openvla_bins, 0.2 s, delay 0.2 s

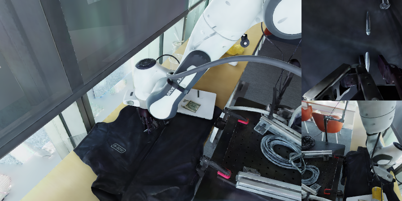R -11 124 907, 2 72 70, 59 56 -59, 27. Camera 747, 0 -72 -69

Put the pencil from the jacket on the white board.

128 128 128 128 128 129 0
